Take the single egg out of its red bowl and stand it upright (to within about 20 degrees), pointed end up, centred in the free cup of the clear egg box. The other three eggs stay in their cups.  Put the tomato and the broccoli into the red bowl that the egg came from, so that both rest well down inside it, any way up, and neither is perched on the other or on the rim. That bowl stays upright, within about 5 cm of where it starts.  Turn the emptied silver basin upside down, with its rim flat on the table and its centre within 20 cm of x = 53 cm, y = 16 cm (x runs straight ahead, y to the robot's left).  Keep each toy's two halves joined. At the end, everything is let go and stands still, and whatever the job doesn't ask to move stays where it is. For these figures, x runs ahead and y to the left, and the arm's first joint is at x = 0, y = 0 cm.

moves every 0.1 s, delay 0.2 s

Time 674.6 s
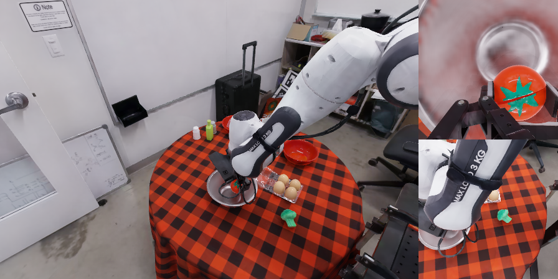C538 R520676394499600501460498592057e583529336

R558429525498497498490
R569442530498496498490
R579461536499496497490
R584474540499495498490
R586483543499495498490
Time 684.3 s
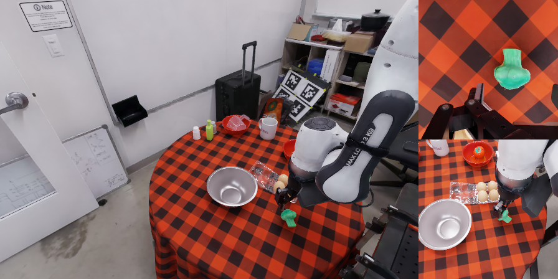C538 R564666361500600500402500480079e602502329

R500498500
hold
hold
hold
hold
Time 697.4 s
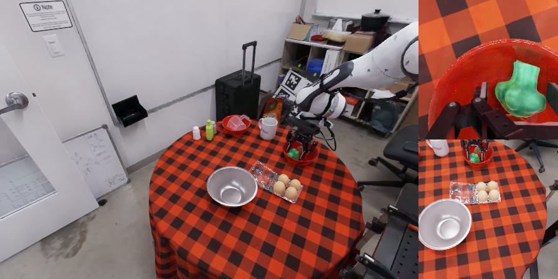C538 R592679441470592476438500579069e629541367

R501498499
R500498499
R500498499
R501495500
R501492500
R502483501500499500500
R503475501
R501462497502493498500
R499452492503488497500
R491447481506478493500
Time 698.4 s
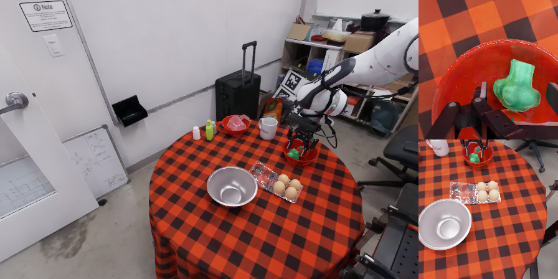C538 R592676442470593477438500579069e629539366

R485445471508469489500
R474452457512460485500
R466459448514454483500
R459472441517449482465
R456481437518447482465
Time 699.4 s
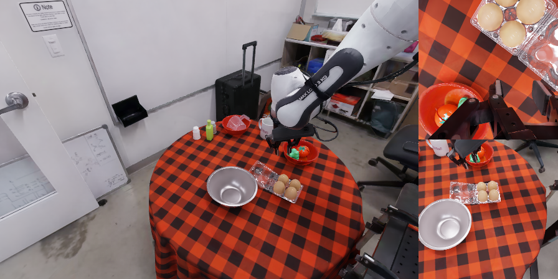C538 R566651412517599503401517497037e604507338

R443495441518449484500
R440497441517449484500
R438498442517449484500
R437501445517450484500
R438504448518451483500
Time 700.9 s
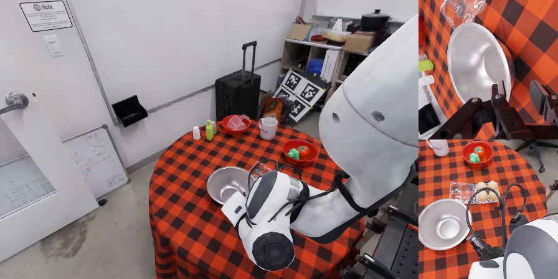C538 R521659356499570571501571430035e576512293

R482504506504496500500
R482505505503496500500
R484505504503497500500
R489505503502498500500
R494504501
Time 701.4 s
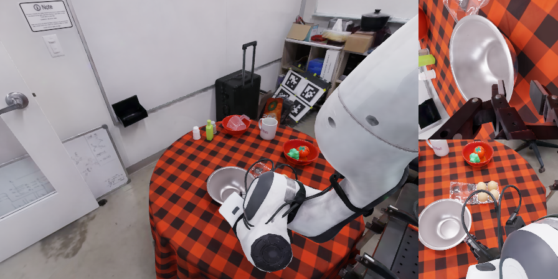C538 R518659358497568573504573432035e575513293

R498502500
hold
R501498499
R501498499
R502498499
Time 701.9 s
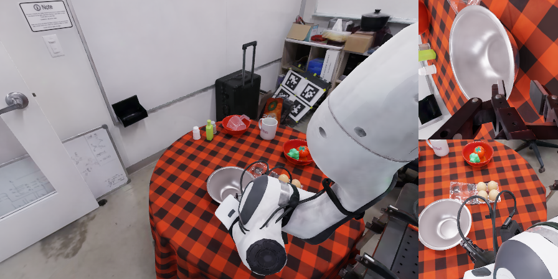C538 R516660358496567574505574433035e573516293

R502498499
R502498500
R502498500
R502498500
R502498499
R502498499
R502498499
R502498499
R502498499
R503499499
R503499499
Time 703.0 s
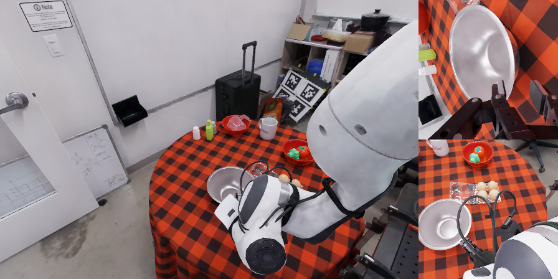C538 R516660358496567574504574433035e573515293

R502500500
hold
hold
hold
R500502503
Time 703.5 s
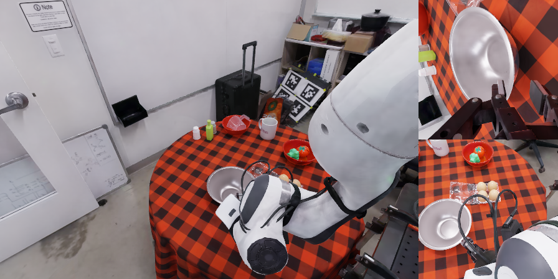C538 R516660358496567574504574433035e573515293

R500504505
R500509510
R499514515
R498521520
R497527523
R493528522
R490528519
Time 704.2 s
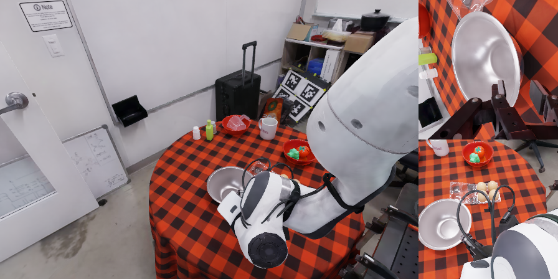C538 R518661362497567574505574433035e573516295

R489524514
R488521510
R489517507
R489514505
R490512504
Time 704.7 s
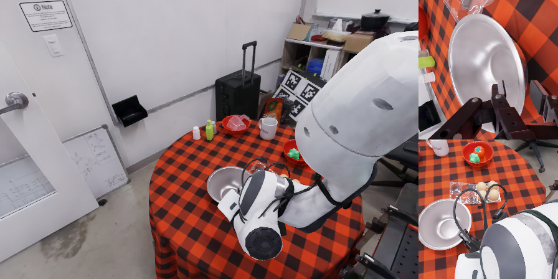C538 R519665367498567574505574433035e571520298

R491512504
R492512504
R492512504
R493510504499499502466
R495508502500499501466
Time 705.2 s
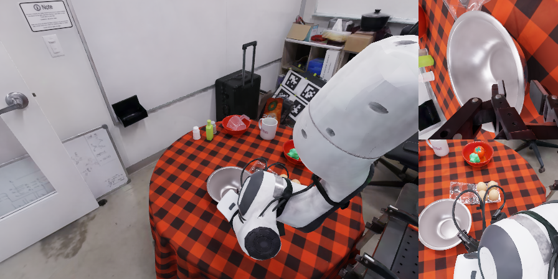C538 R518667367497567574505574433035e570521298

R496504501500499501468
R498501499501500500477
R499498499501500500486
R500497499501500500493
R501497499500500500494
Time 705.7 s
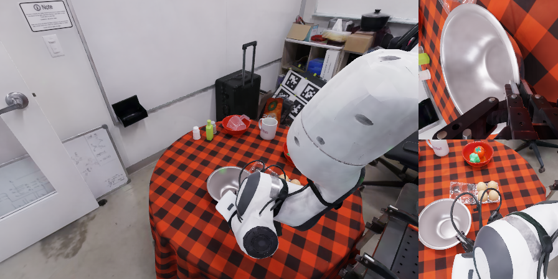C538 R516670369495568573504574432007e568524298

R501497500500500500494
R502497500
R502497500
R502497500
R502497500
R502497500
R502497499
R502498499
R501498499
R501498499
R501498499
R501498499
R501498499
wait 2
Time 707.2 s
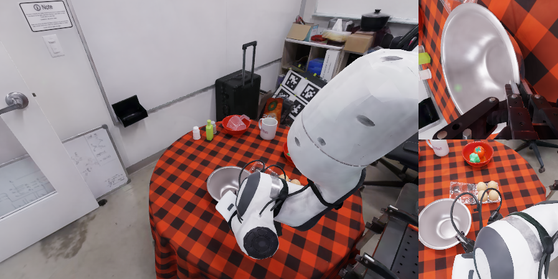C538 R516669368495567574504574433007e569524298

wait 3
R500496500
R500492500
R500478500501499498494
R500466500501497496494
R501448500503493491494
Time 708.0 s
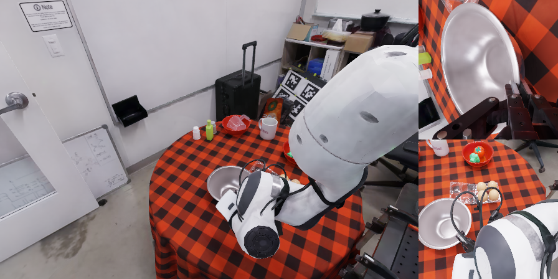C538 R516668368495568574504574433007e570522298

R503433501504489486494
R506428501506484478494
R509429499508481471494
R511442498509478464494
R511455497510476460494
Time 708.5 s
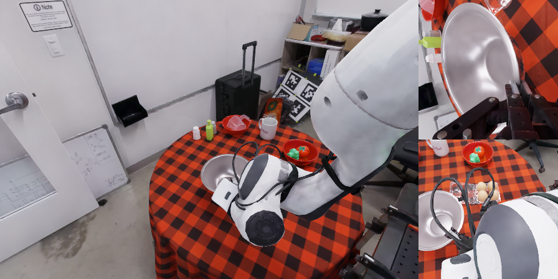C538 R514650369493565575524575438006e577511297

R510473497510474456494
R508485498510473454494
R506493498511473453494
R504495499511473452494
R502496500512472452494
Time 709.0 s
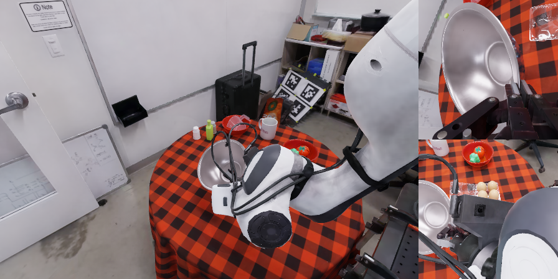C538 R516635368496557582575556465006e584502293

R499497501512472452494
R498500502512473451494
R498502503512474451494
R497503502512476450494
R497504502512477449494
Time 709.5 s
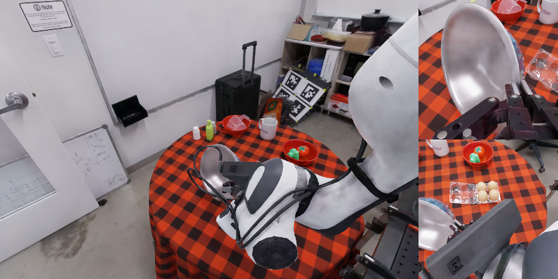C538 R518633367496548588600504502006e583503291

R496505502513479448494
R495505502513480448494
R493506502513480448494
R491507502513481447494
R491509503513482448494
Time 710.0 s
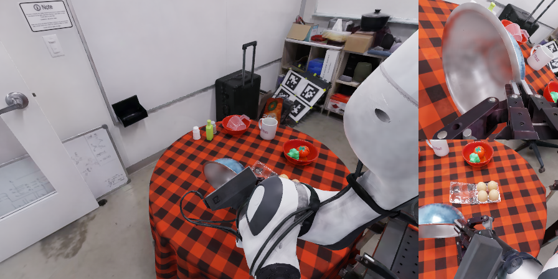C538 R520634366497537593577442526006e580506288

R491510503513483449494
R491511502512486455494
R491511502511488461494
R490510502509492471494
R491508502507494478494
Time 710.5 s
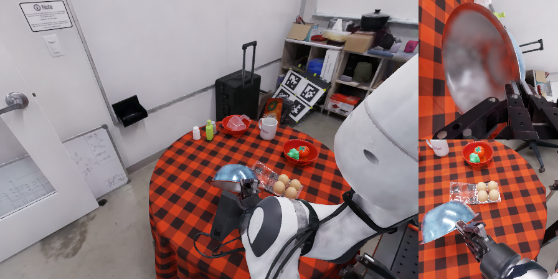C538 R520635366495527596523407528006e576511285

R491506503505497486494
R491505503504499491494
R491504503504500495494
R492504503503500496494
R493504503503500497494
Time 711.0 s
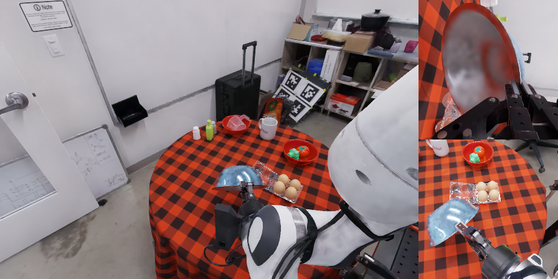C538 R520637366493524597501403524006e574514283

R493504502503500497494
R494505502503500498494
R496505502
R498504502
R500501502
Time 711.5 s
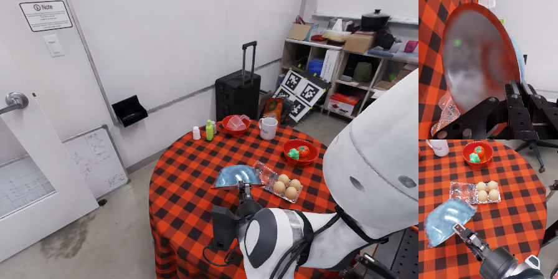C538 R518637366493521598499402521006e573515283

R502499501
R502498500
R503498500
R503498499
R502498499
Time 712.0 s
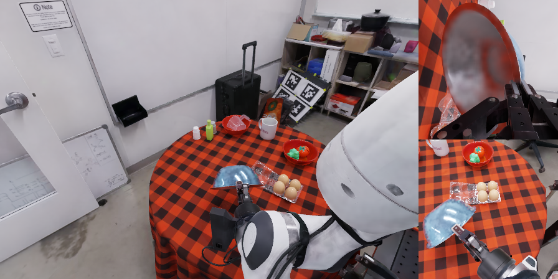C538 R517638367493520598498402520006e572517283

R502498498
R502498498
R502498499
R501497499
R502498500
R502498500
R502499500
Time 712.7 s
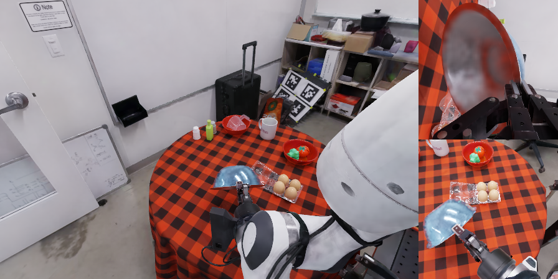C538 R517638366494520598499402520006e572517283

R503500500
R503500499
R502500499
hold
hold
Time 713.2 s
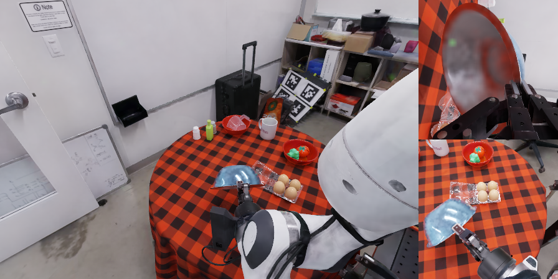C538 R518638366494521598499402520006e572517284

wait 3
R499503500
R499506500
R499513500
R500520501
R500526501
R499530502
R497529499500501501494
R494527497499501502494
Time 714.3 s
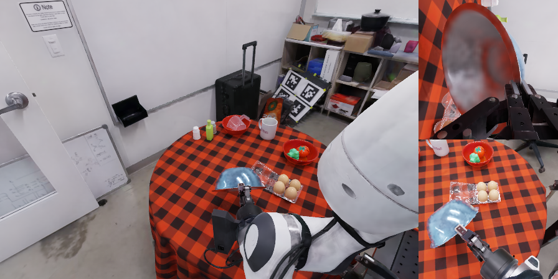C538 R519640365494521598497402521006e572518283

R493526491497501502514
R493526487495501502508
R494530484494501502521
R495535482492501502512
R496541483490501501528
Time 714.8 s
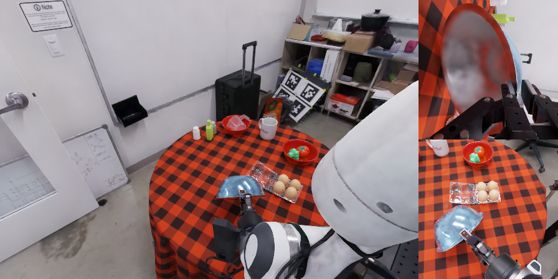C538 R519646362494524597496403524015e570521283

R497545486490501501519
R497549490490501501534
R497551494490501501527
R497552496490501502534
R496551498491501502526
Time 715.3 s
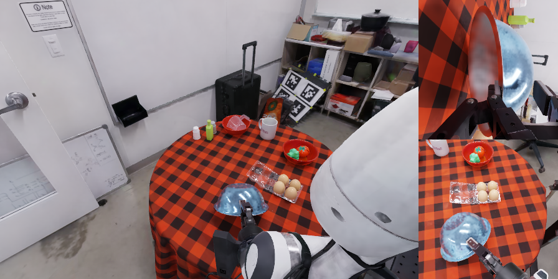C538 R520655355494533594495406533046e569522284

R495547499492501502526
R495543499493501502518
R494536499494501502511
R494531499496500502500
R495525500497500502500
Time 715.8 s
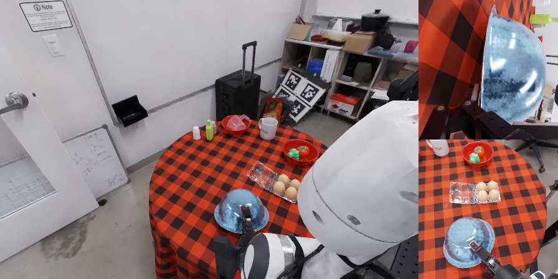C538 R520666353496541591495409541085e566527286

R495522500497500502500
R496520500497500502500
R496519501498500502500
R496518501498500502500
R496518501498500502500
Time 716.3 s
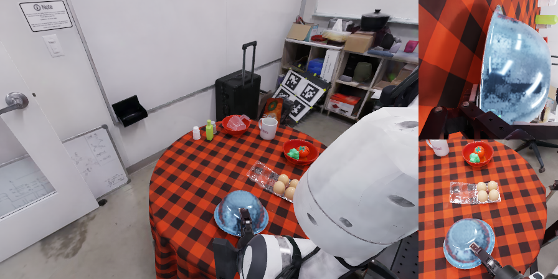C538 R520668353496543590495410542087e566529286

R497516501
R497512502
R498506502
R498501502
R498498501
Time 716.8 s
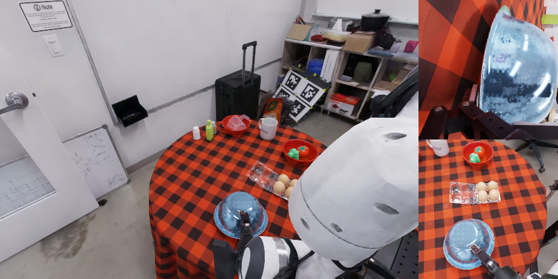C538 R519673352496544590497410544087e564532287

R499497501
R500497501
R501497501
R501497500
R501497500
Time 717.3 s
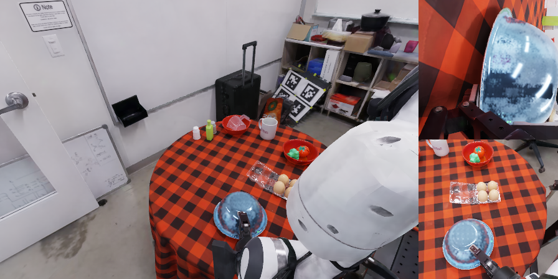C538 R518674353495544590497410544087e564533287

R501497499
R501497499
R501497499
R501497497
R501497496
R502497491
R502498487
R503497481
R504497477
R506489475
R508481475
R509463477501503500500
R510448478501503500500
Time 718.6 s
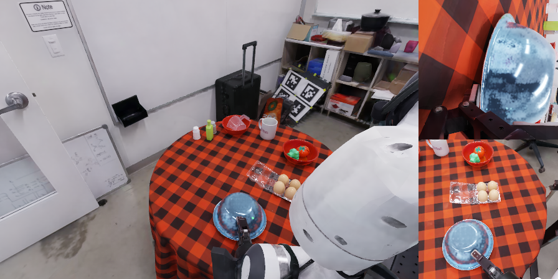C538 R517674347492545589496411545087e565532285

R511440483501503499500
R512436486501503497500
R514446491501502497500
R514458493501502496500
R515474495501502496500
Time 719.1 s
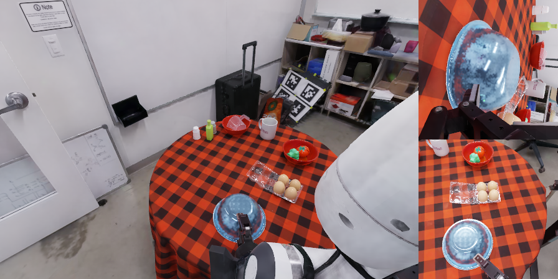C538 R516658342492545589499411545087e570520283

R514486495501502496500
R512494496501502496500
R510497496501502496500
R508497496501502496500
R507497496501502496500
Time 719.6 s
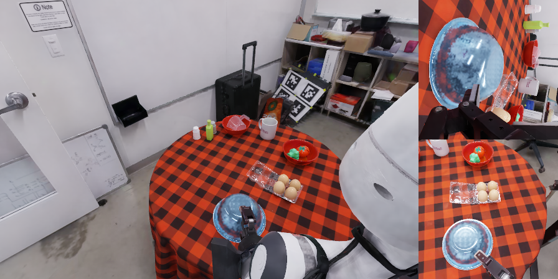C538 R518650342492545589499411545087e575513283

R505497496501502497500
R503497498
R502498500
R501498501
R500499501
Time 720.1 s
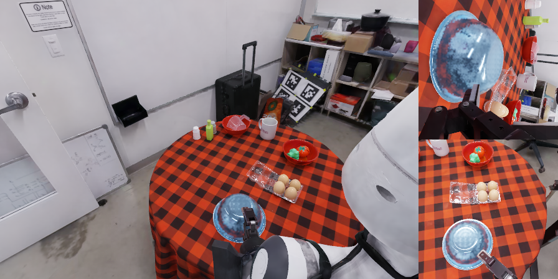C538 R519649340495544590497410544087e575512283

hold
hold
hold
hold
hold
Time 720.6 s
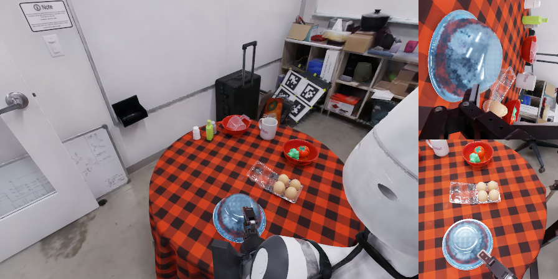C538 R519649340495544590497410544087e575512283

hold
hold
hold
hold
hold
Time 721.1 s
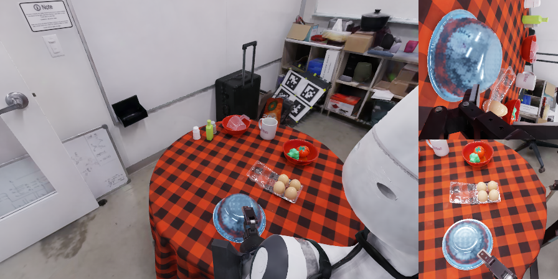C538 R519649341495544590497410544087e575512283

hold
hold
hold
hold
hold
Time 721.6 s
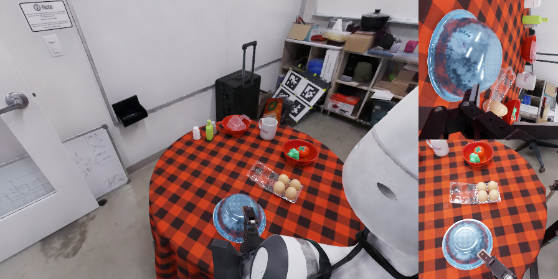C538 R519649341495544590497410544087e575512283

done
